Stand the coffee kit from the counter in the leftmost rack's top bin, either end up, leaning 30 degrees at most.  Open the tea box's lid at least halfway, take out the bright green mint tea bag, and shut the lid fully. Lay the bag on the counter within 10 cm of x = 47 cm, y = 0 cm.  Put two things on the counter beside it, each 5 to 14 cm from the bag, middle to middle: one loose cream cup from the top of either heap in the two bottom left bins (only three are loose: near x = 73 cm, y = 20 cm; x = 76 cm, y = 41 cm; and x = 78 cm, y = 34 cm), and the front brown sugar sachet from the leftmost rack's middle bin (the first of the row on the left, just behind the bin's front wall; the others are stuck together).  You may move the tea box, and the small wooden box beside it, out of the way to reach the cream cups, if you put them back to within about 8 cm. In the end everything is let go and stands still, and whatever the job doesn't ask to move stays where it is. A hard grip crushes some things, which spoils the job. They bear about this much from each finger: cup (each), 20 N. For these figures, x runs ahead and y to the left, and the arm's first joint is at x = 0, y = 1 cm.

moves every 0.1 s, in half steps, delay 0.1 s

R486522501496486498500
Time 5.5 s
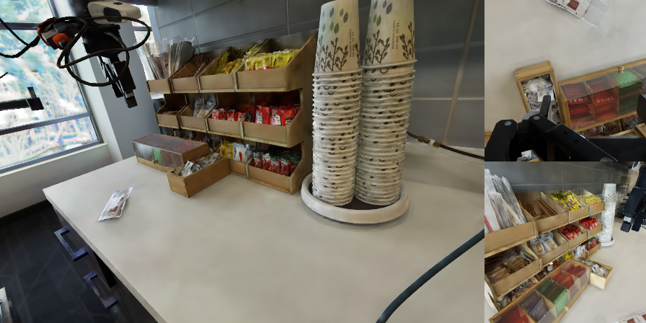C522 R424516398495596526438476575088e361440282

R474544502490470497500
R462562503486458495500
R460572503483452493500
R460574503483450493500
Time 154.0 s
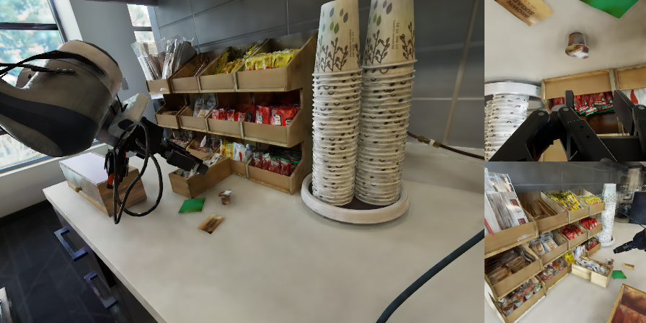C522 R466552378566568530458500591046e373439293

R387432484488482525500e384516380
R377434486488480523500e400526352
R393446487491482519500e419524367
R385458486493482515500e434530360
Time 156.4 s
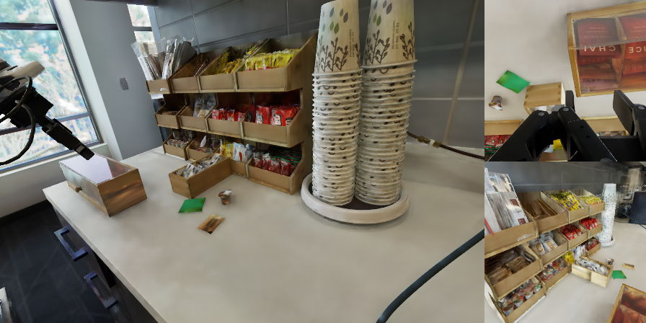C522 R395541384537588531434502575046e363450250

R415508512497494510500
R403516517495492510500
R423514511495494510500
R423524519495494508500
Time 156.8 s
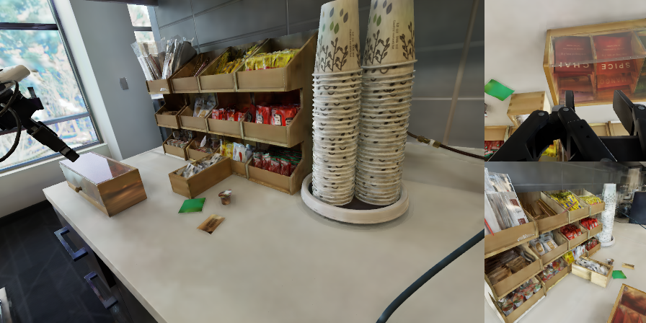C522 R385542385534588532431501572046e365449252

R424534527495494508500
R418544536497492508500
R417556542497492508500
R421562545499492508500
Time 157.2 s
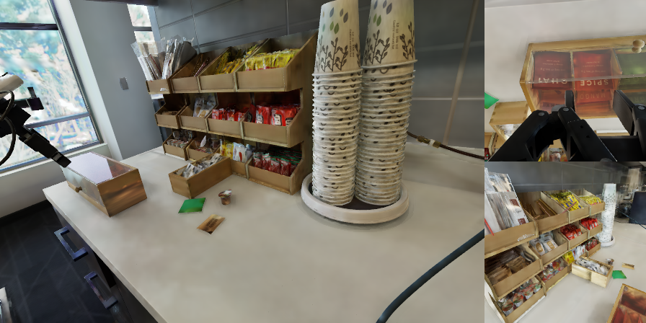C522 R376547389533589532428501569046e366446259

R431562545498494506500
R450546537498496504500
R464538535500496502500
R470528534
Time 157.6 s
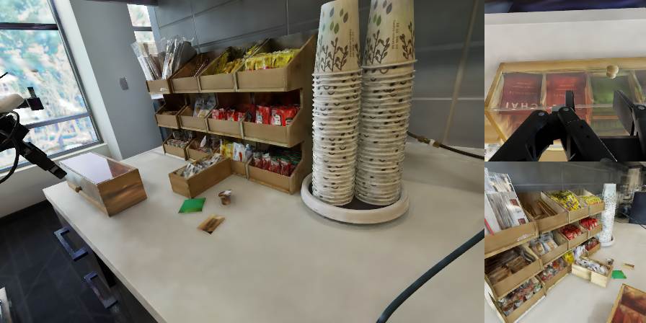C522 R367556393530590533425501567046e365442270

R474524532502496502500
R476522528
R480518523
R481514521
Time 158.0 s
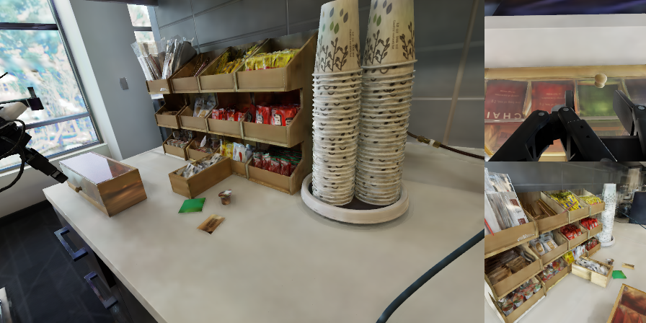C522 R364560396529590533424501565046e364440276

R483512519502498500500
R483510519
R485510519
R487508517
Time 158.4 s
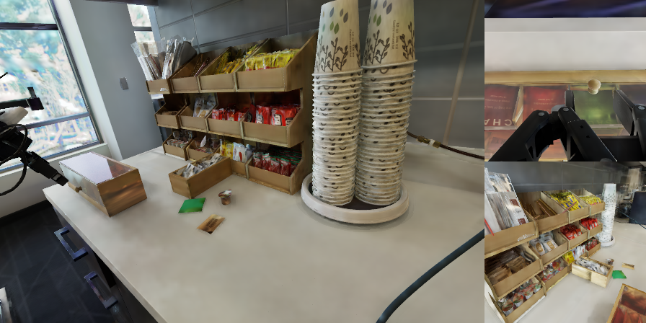C522 R362562397530589534424501564046e363440280

R489504515
R493500513
R495496510
R495496510
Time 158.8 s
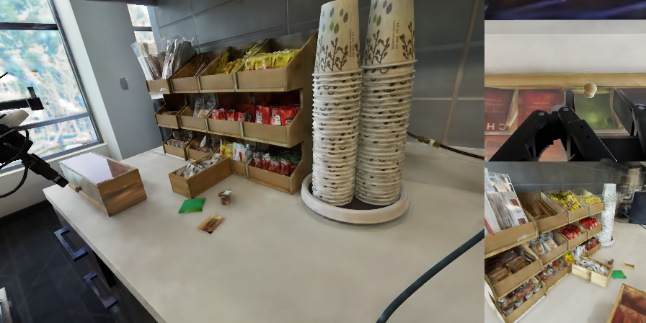C522 R362563398530589534424501564046e363439283

R497494508
R497494508
R496496506
R498498504
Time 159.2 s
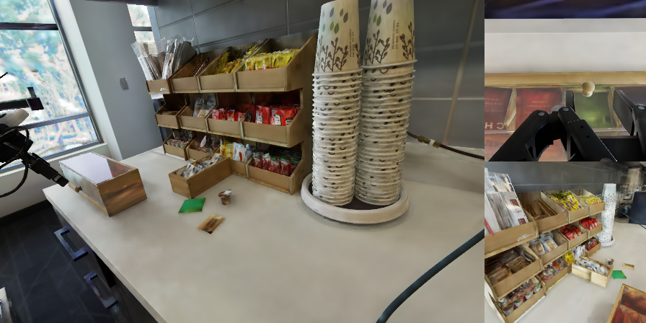C522 R361563399529589534424500564046e363439283

hold
hold
hold
R505516508500498500493
R509528513500500500493
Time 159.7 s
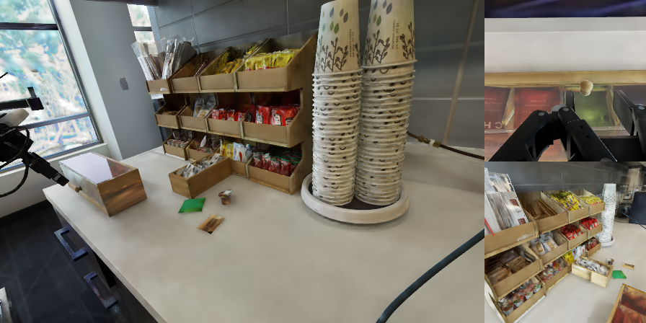C522 R361563399529589535423500564044e363439284

R513536515
R511538515
R507534516
R503528514
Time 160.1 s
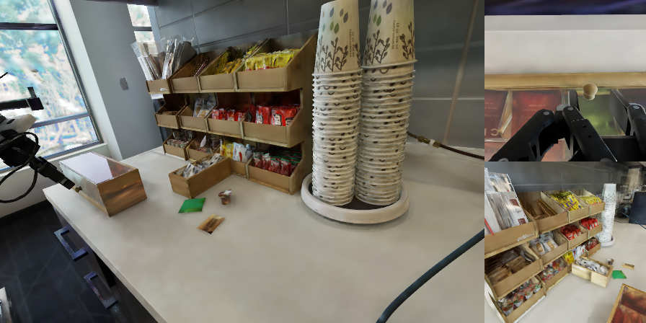C522 R364568401530589535424500564039e363439290

R501520510
R501516510
R503516508
R505516508
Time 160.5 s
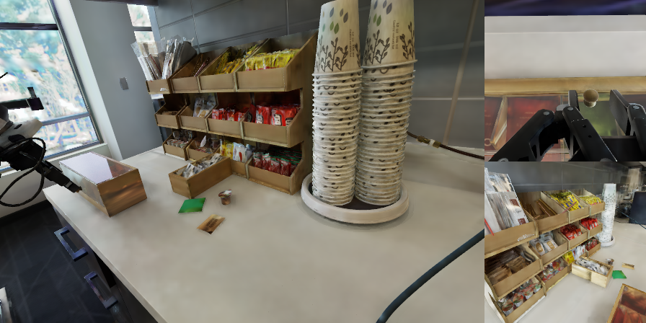C522 R364571403529589534424500565039e364439295

R504514506
R502510504
R498506504
hold
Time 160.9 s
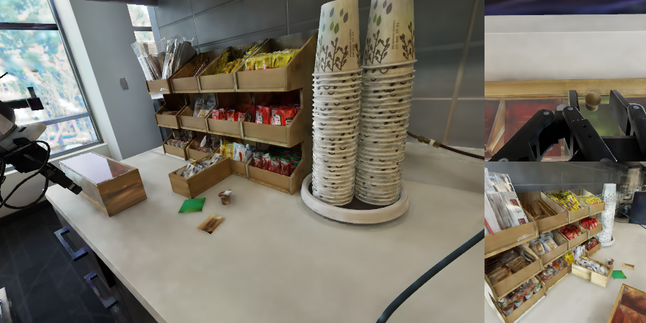C522 R365573403529589534424500565039e364439297

hold
hold
hold
R502498500500498500461
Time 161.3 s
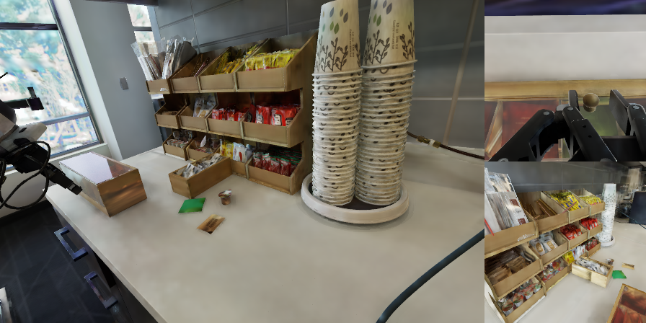C522 R364573404529589534424500565039e364439298

R502498500500498500461
R502498498500498500464
R502498498500498500474
R500498498500498500483
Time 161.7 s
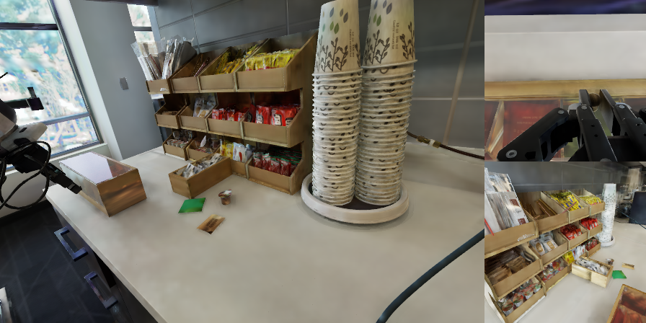C522 R364573404529589534424500565017e364439298

R500498498500498500483
R500498498500498500483
hold
hold
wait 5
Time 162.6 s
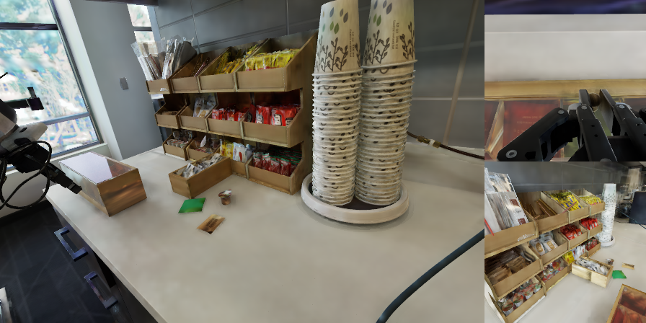C522 R364573404529589535423500564017e364439298

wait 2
R506500504
R511502509502502498490
R522502525
R535502538504502496490
